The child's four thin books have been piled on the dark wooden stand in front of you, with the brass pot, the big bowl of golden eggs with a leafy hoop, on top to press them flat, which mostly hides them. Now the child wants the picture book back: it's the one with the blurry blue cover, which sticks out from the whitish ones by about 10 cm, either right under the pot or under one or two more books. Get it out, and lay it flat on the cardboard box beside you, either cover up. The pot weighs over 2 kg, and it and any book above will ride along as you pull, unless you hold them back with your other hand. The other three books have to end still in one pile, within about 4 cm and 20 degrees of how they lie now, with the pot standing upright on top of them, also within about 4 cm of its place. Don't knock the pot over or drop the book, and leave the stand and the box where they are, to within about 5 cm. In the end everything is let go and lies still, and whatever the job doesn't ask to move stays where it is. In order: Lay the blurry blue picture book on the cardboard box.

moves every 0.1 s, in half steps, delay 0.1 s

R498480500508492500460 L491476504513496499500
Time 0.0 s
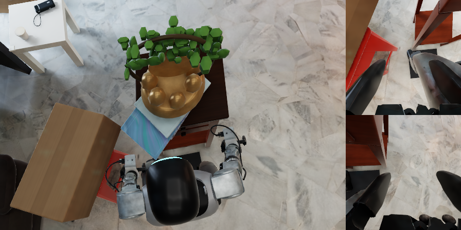C573 R570828316524580555593464511078e550750270 L451839287496587550600500509078e461757250

R498460500514484501460 L482454508525492497500
R488432518526476503460 L473422533542490495500
R482420527530472504460 L466410544550488494500
R480416524530470504467 L463404537551486492500
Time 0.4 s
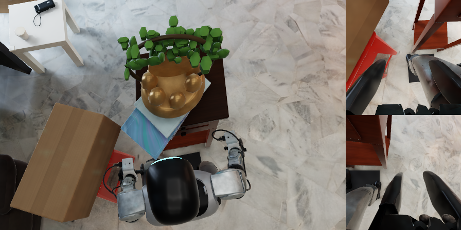C573 R570822314519576562592464517025e553751258 L450833286496580560599496512078e462757238

R482414519528468504484 L459404530551484492500
R476410515529468506500 L459402528551484492500
R473408511529468508500 L462402527551482490500
R469404510526468512500 L463402521548482488500
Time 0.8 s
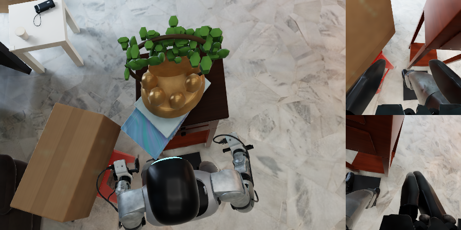C573 R567809315504566575589463528000e558747247 L446819290495561579597486517078e463755230

R468402507523468515500 L465404519548484486500
R462396506519470518500 L468404518545486481500
R460392506516472522500 L471406512544486477500
R451396502509474524500 L476410509537488469500
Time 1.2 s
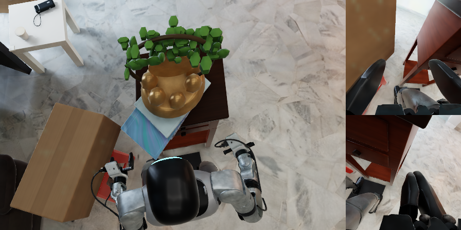C573 R560794315483557580585468541000e563742240 L442803294494538592594471518078e465754227

R445400500504476528500 L480416508532492464500
R441412500498480526500 L487430503524498464500
R441422498497482524500 L490440500518500465500
R451440498496486520500 L492456500513502470500
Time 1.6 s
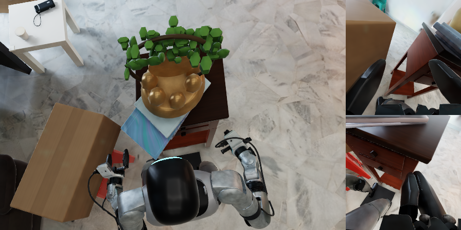C573 R550779314463552577582481553000e567737236 L441791295497524597585449515078e465753223

R450446495496486518500 L498460500511502470500
R444446494494486517500 L502462498509504467500
R450452495497488516500 L500464498508504471500
R444456496495488515500 L502464498508504471500
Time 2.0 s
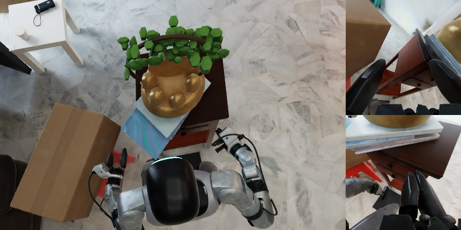C573 R540770313451550571579492561000e568736237 L442786296504519598573433510078e463751221

R437456497495488515500 L507466497509504469500
R440462495495488513500 L507470497506504473500
R434472492494488511500 L509470498506506471500
R427478495494488509500 L511470498505506468500
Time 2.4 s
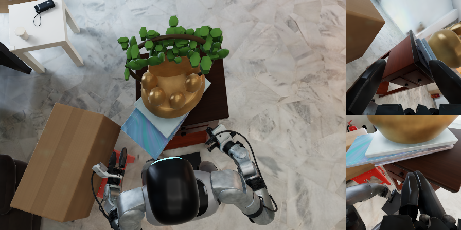C573 R529764313442548566575501566000e569737240 L445782296511514598560420505078e462750219

R432482494496488507500 L511474498504506470500
R430490491495490505500 L513476497504506470500
R426494492497490503500 L515478497502508470500
R430494493497490503500 L513478497502508472500
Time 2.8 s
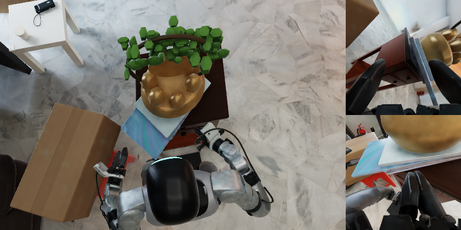C573 R517762313436547561570505571000e567741246 L449779296518511598544410502078e461750219

R429496495498490500500e482522545 L515480497502510472500
R425498496498490498500e477524552 L517480497500510469500
R430498493500490500500 L515484497500510471500
R432500492498492500500 L517488497500510471500
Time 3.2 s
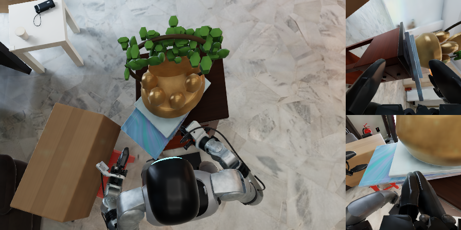C573 R504761313432546557566505575000e563746255 L453777295525507596528404500078e459749219

R440502495500494498500 L519490498500510473500
R443502498503494497500 L519490496499510475500
R462504498501496496500 L515492495498510481500
R467500501503496497500 L513492497499508484500
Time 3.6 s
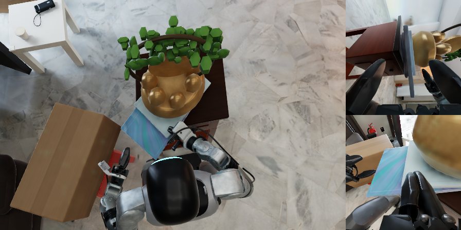C573 R493761312429546554562505578000e557749261 L456776295532504595513401500078e458749219

R471498502 L511494498499506485500
R473498502 L509494498499504487500
R479498502502500498500 L506494499500504490500
R483498503 L504494499500504492500
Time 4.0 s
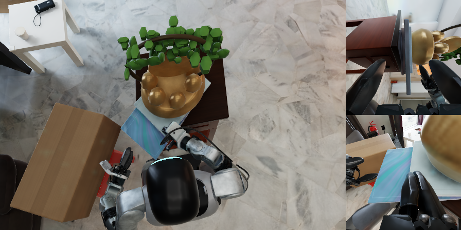C573 R488761312429547553561504579000e553751264 L458775295535503594506400501078e457749220

R485496503504498499500 L502494498499504494500
R487494503e496498518 L502494498501504494500
R487494503 L502494498501502494500
R484492501 L500496498
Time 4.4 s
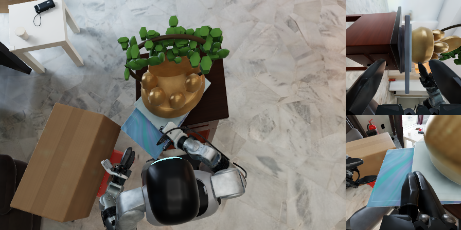C573 R486762313430548553561501579000e551751265 L459775295538502593502400501078e456749220

R485494501 L500494498501502494500
R489490502 L500494498
R494492501 L498494498
R496492501 L496494499
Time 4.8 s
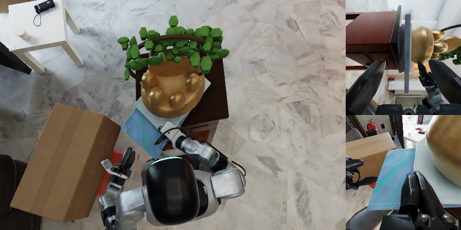C573 R485762313430548553561501579000e550751266 L459775295538501592500400501078e456749221

R496492501 L496494499
R498492502 L498494500
R498492502
R498492500
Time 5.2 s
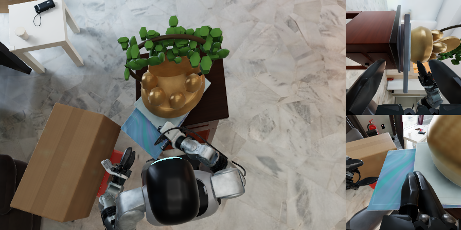C573 R484762313430548553561501579000e550751266 L459775295539500592499400501078e456749221

R500494502
hold
hold
hold
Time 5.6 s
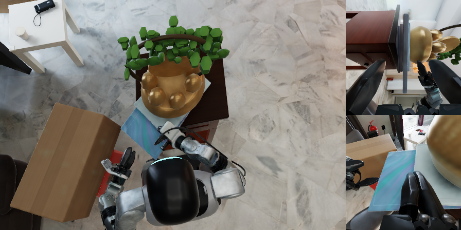C573 R484761313429547553561501579000e550751267 L459774295539500592499400500078e456749221

hold
R493506496499500496500 L508500512500502502460
R485514493495500493500 L517500526500506500460
R474528488492500488500 L532502544500510500471
R474538488489500485500 L541504548498512498490
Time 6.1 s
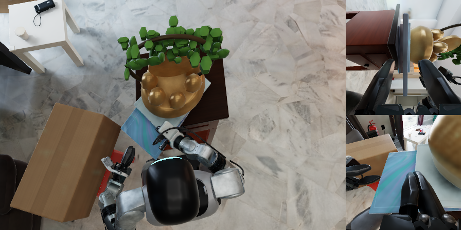C573 R482761313430548553561501579000e548751267 L460774298540500592501400500042e456750223

R480532490492500488500 L534508534497508497500
R491532496496500489500 L529508527496508499500
R492530498497500493500 L529508527496508499500
R489526502 L529506529498510498500
